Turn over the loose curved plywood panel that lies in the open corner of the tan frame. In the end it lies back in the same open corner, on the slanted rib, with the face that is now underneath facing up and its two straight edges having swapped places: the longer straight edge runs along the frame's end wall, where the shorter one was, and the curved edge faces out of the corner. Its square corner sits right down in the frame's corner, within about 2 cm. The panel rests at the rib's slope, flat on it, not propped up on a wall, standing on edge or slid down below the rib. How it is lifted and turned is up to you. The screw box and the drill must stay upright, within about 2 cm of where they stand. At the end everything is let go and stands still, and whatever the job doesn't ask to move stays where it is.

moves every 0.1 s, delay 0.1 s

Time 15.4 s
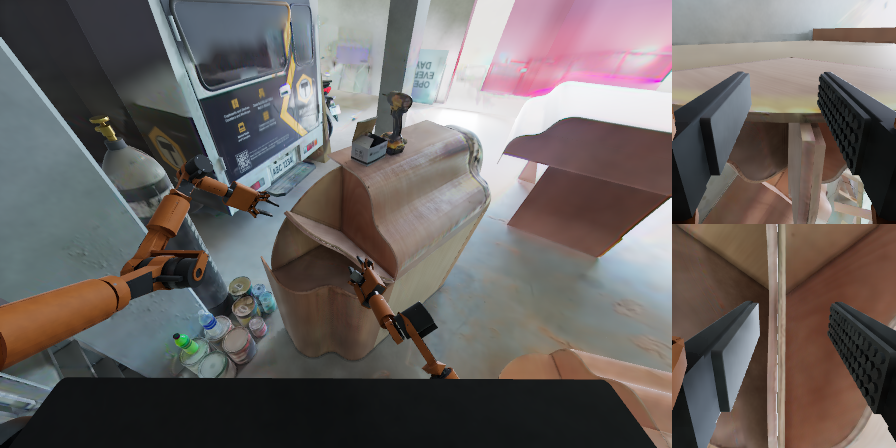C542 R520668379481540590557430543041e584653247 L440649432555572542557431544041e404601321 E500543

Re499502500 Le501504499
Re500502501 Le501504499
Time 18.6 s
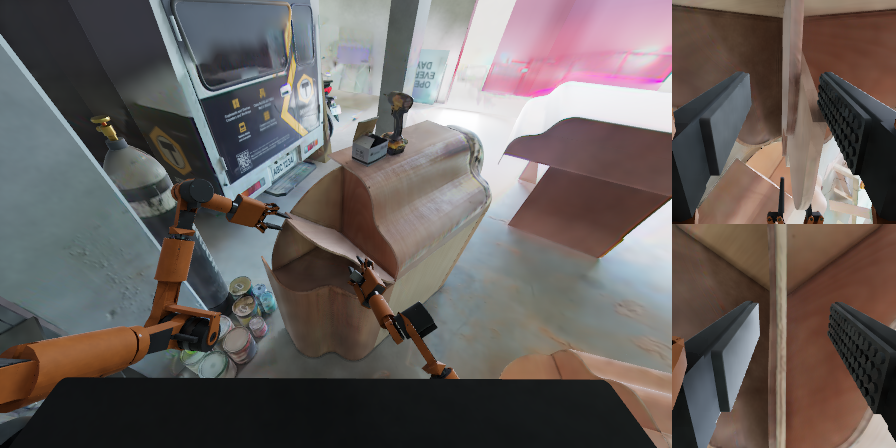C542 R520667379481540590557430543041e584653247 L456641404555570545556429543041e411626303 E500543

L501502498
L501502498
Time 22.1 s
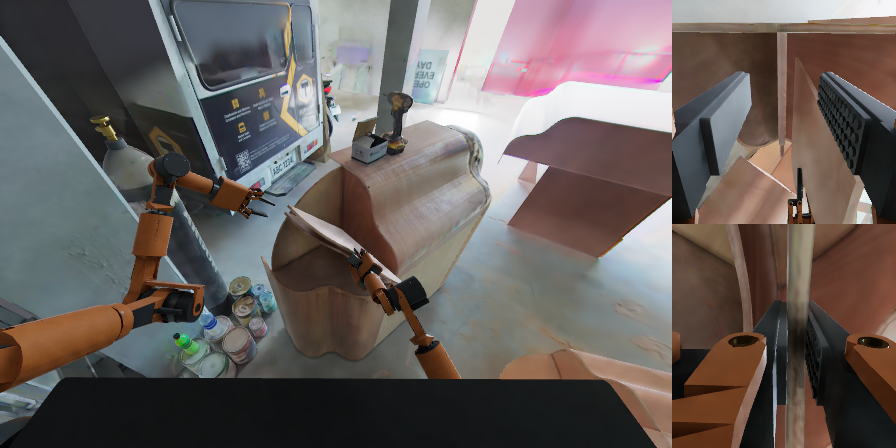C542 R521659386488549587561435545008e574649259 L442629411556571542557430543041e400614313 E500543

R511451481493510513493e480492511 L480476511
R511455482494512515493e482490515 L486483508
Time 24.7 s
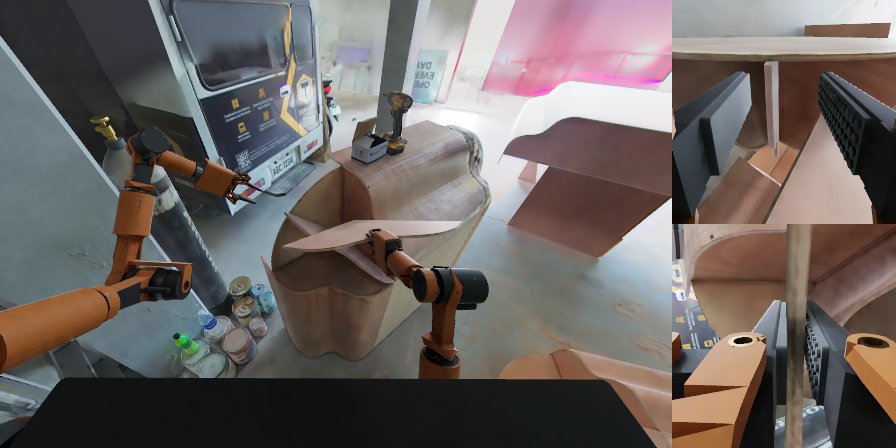C542 R527624369490554583509584446008e546639253 L434620415556571543557430543041e395606318 E500543

R489523512496514519493
R487525513496514519493
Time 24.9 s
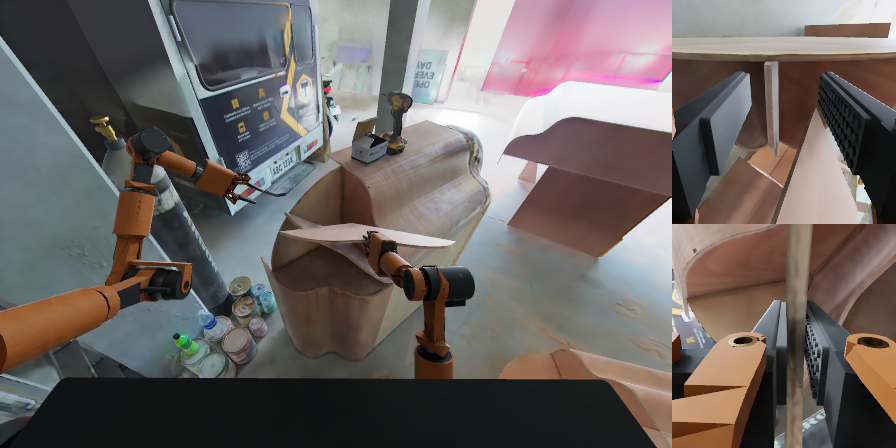C542 R524630372492556583485581444008e546639252 L434620415556571543557430543041e395606318 E500543

R486529516496514518493e504503502
R487532520497513517493e507503505
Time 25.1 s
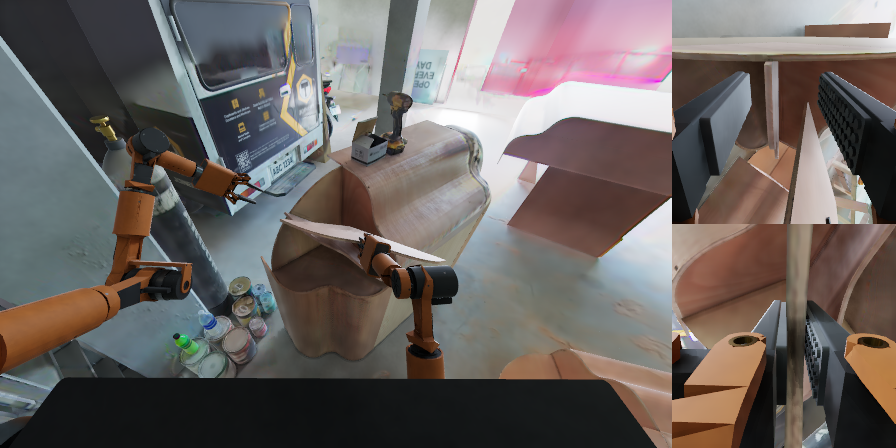C542 R521635374492557582471577443008e545639251 L434620415556571543557430543041e395606318 E500543

R489537525499512514493
R491541529500511512493
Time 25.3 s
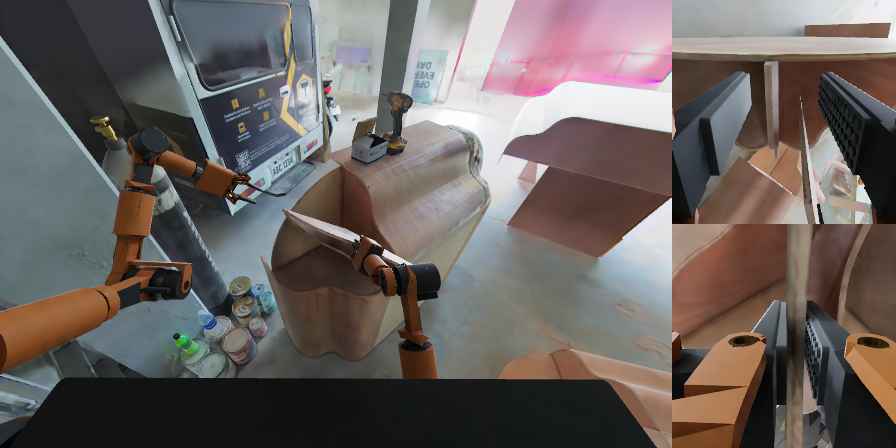C542 R519642379493558581456572446008e546639252 L434620415556571543557430543041e395606318 E500543

R491538530500507509493e515505517
R493535531500505507493e521506526
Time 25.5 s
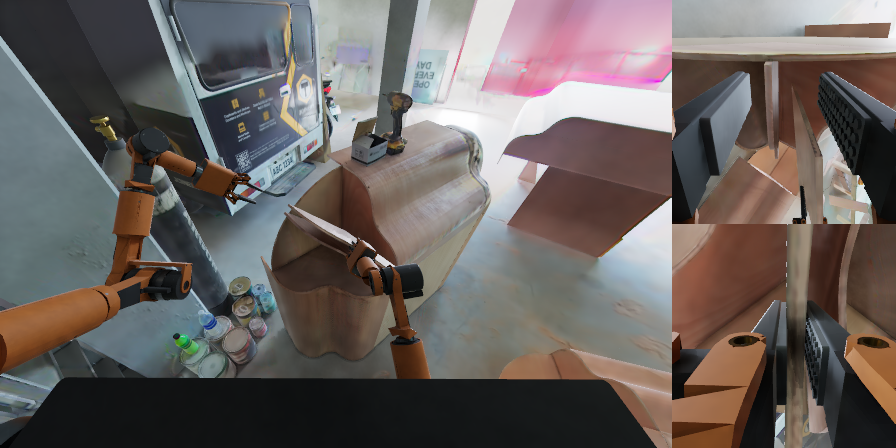C542 R516651385494558582446567449008e547639254 L434620415556571543557430543041e395606318 E500543

R497530533501503504493
R498526531501502502493
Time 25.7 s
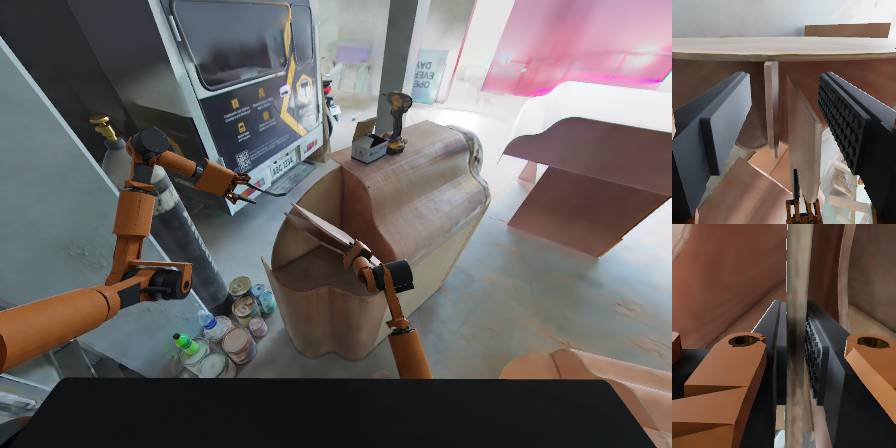C542 R515660393495557582440564451008e552640260 L434620415556571543557430543041e395606318 E500543

R498522529501501502493e517500526
R498520527e519500526
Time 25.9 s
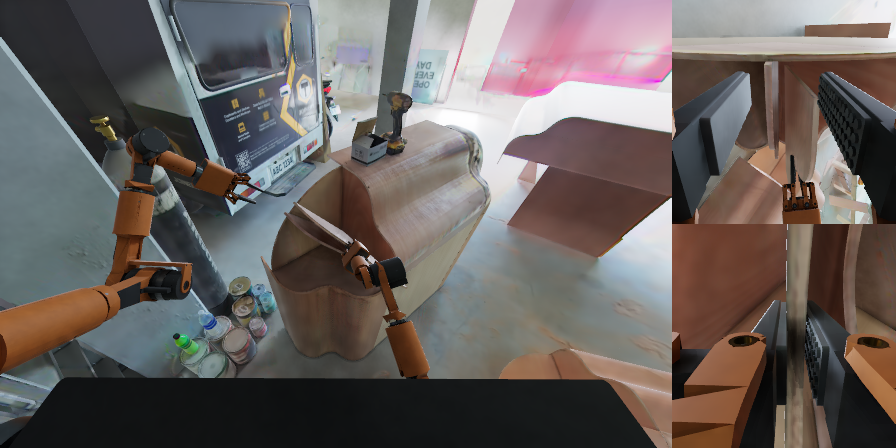C542 R514665398494557582439563452008e554640265 L434620415556571543557430543041e395606318 E500543

R500514521501500500493
R500509515501500501493
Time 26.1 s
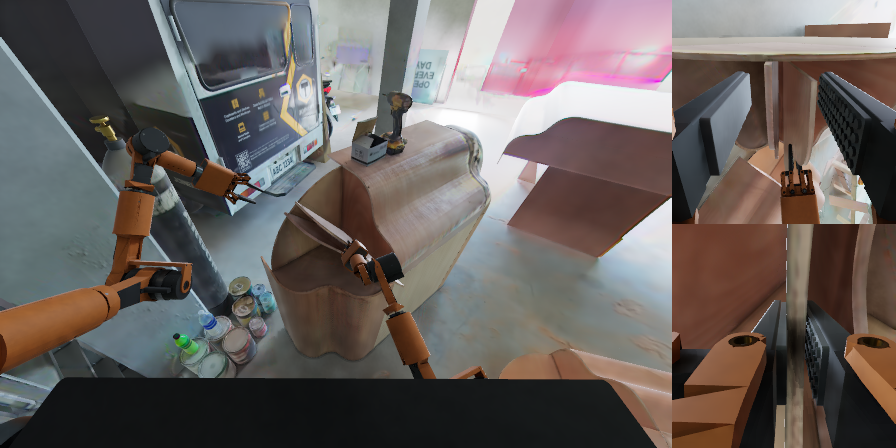C542 R515669403495557582439563453008e557640269 L434620415556571543557430543041e395606318 E500543

R500504507
R500500502
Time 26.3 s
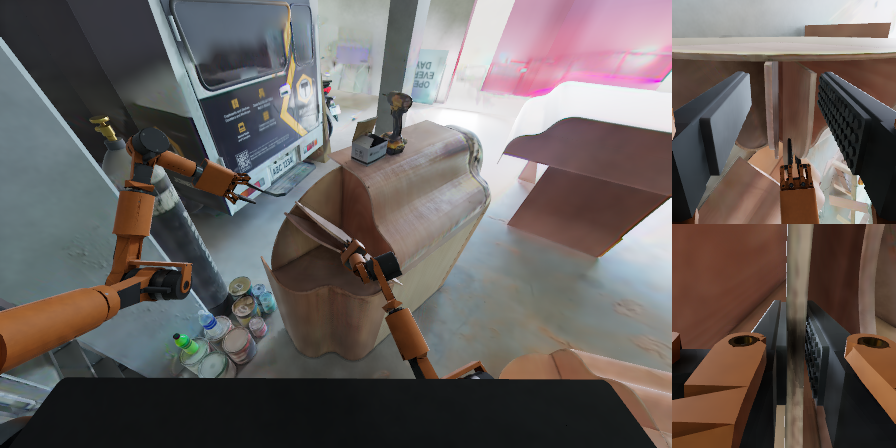C542 R514670405494556582438563453008e557639270 L434620415556571543557430543041e395606318 E500543

hold
hold
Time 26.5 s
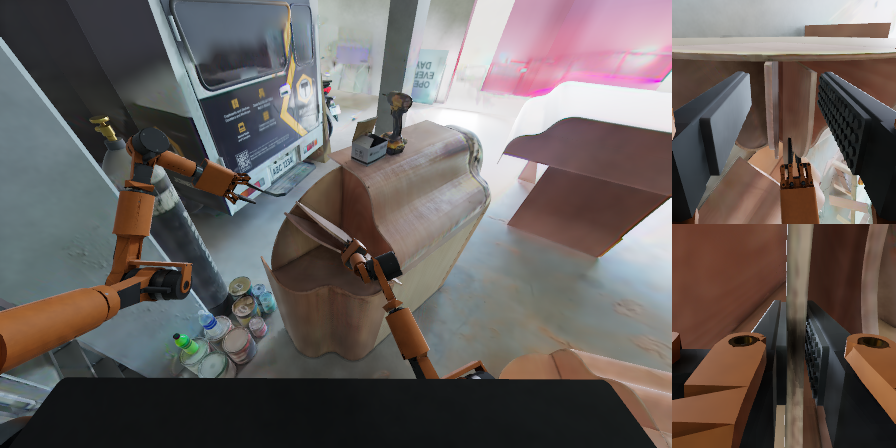C542 R515670405494556582438563453008e558639270 L434620415556571543557430543041e395606318 E500543

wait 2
R500502501
R500504502
R500503501
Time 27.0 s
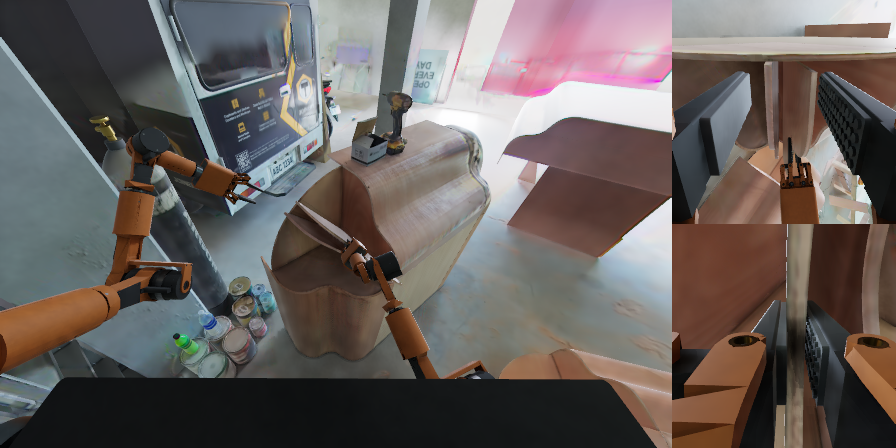C542 R514670405494556583438563453008e558639270 L434620415556571543557430543041e395606318 E500543

R501503502501500500493
R500504502
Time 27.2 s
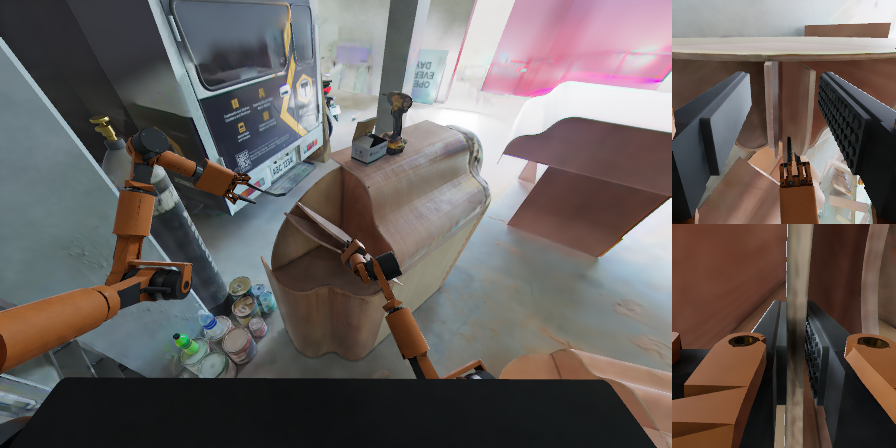C542 R514671406494555583438563453008e558639270 L434620415556571543557430543041e395606318 E500543

R500505502
R500505502
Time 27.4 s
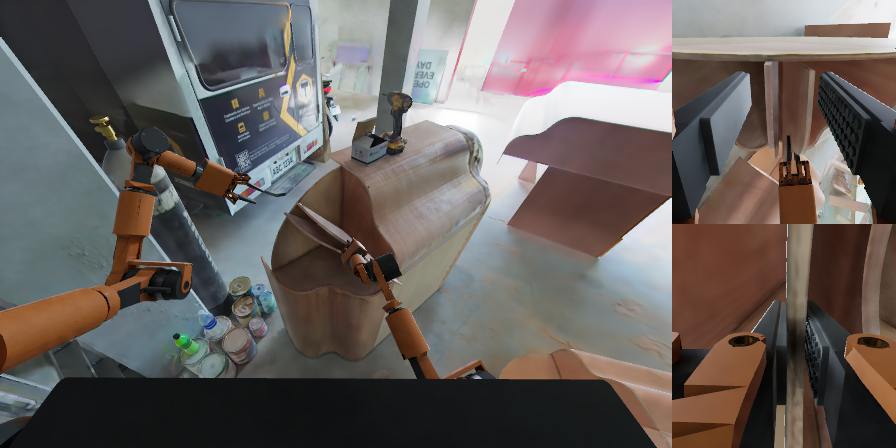C542 R514672406494555583438563453008e558639270 L434620415556571543557430543041e395606318 E500543

R500504502501499500493
R500504502
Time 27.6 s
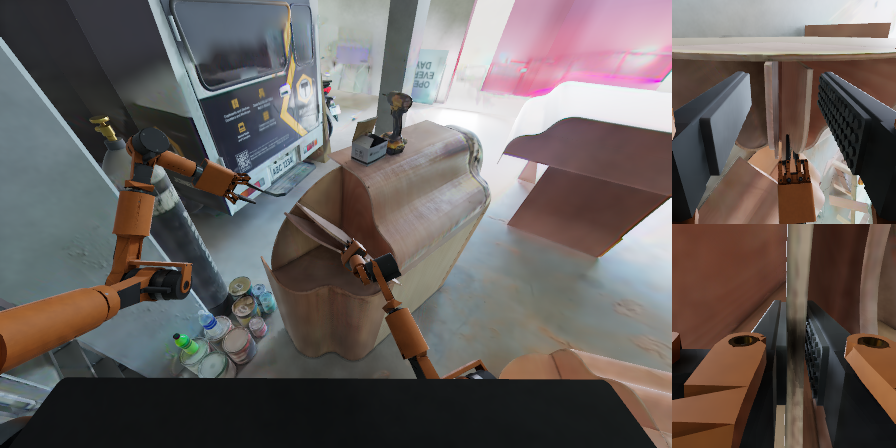C542 R514672406494555583438563453008e558639271 L434620415556571543557430543041e395606318 E500543

R500505502
R500504501
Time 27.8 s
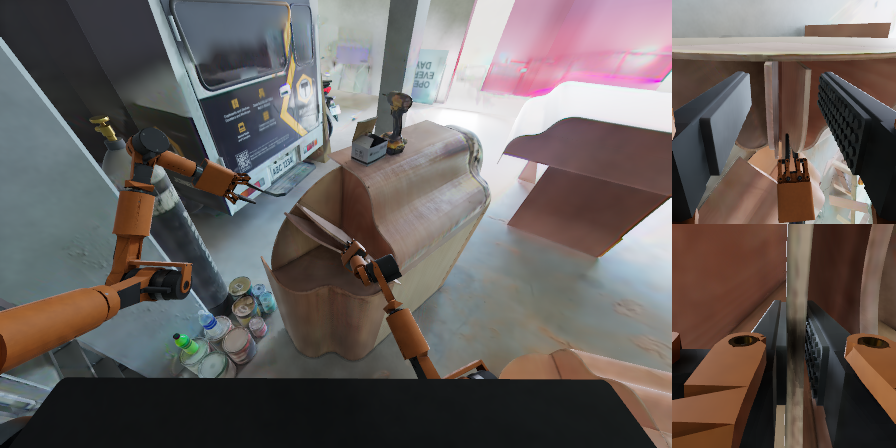C542 R514674407493555583438563453008e559640271 L434620415556571543557430543041e395606318 E500543

R500504501
R500505502
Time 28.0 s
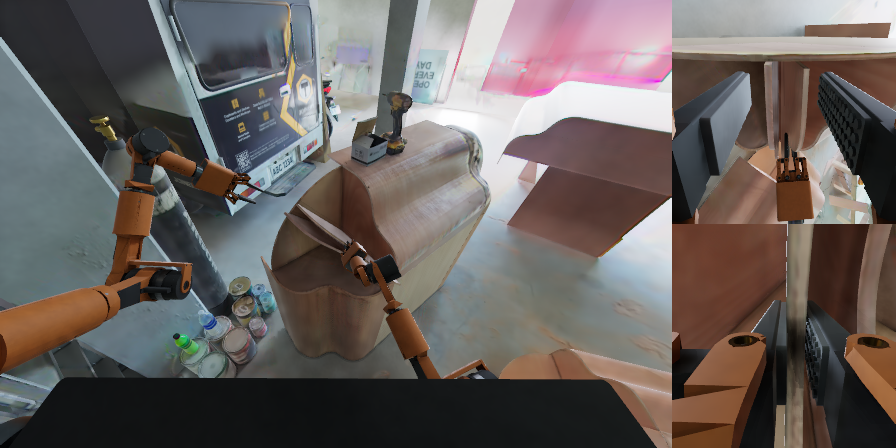C542 R514674407493555583438563453008e559640271 L434620415556571543557430543041e395606318 E500543

R500505502
R500504502501499499493
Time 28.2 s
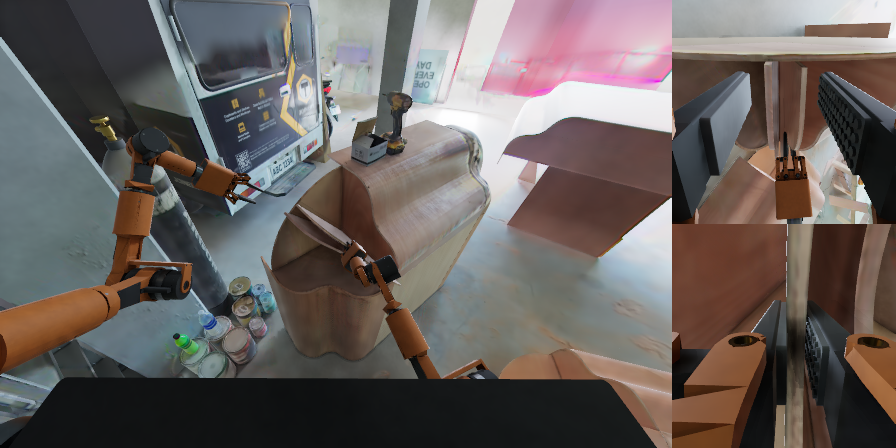C542 R514675407493555583438563453008e559640271 L434620415556571543557430543041e395606318 E500543

R500504502
R501504502
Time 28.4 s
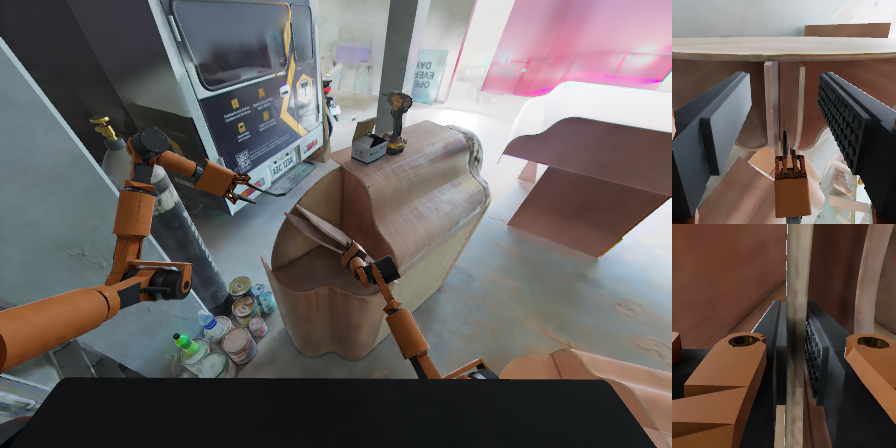C542 R514676408493554584439564453008e559640271 L434620415556571543557430543041e395606318 E500543

R500504502e495499498
R500504503e495499498
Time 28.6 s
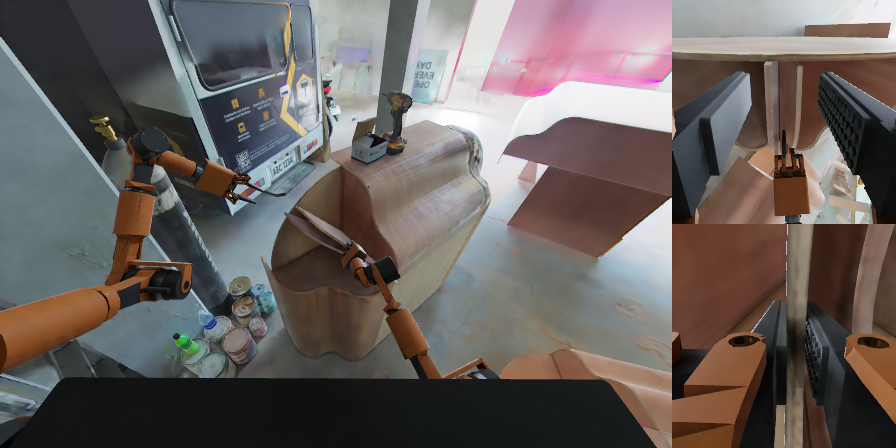C542 R514677408493554584439564453008e559640271 L434620415556571543557430543041e395606318 E500543

R500505502
R501504501
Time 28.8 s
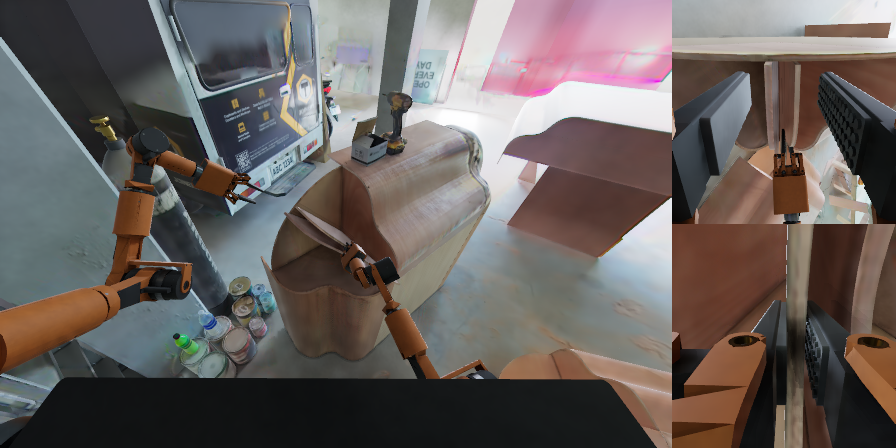C542 R514678408493554584440564453008e558639271 L434620415556571543557430543041e395606318 E500543

R501502501
hold
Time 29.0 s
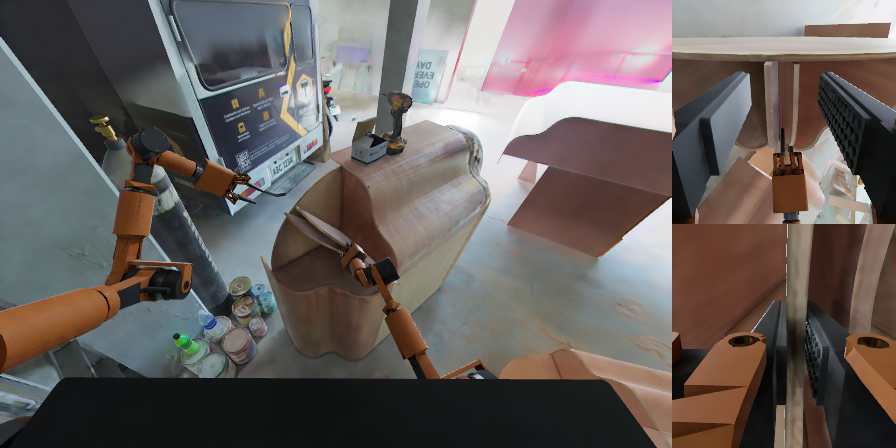C542 R514679409493554584440564453008e559639271 L434620415556571543557430543041e395606318 E500543

hold
hold
